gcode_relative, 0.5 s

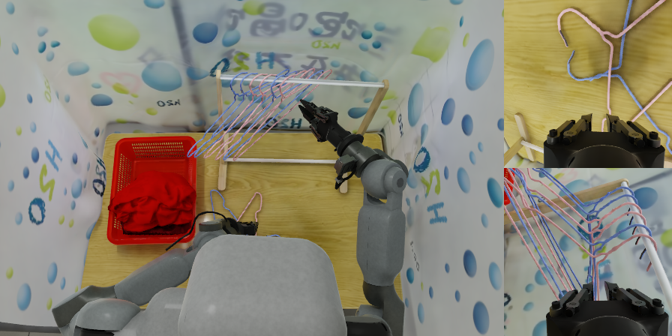R 611 -133 358, 76 62 -21, 35 -10 93, 20. L 346 -15 80, 40 -37 -84, 4 92 -38, 23. Camera 12 -29 1352, 38 2 -93, 5 -100 0

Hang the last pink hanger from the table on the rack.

T1 G91 G1 X0.0 Y0.0 Z0.0 A0.0 B0.0 C0.0 S20.5
T2 G91 G1 X-4.1 Y3.2 Z-17.4 A1.1 B2.0 C0.0 S24.1
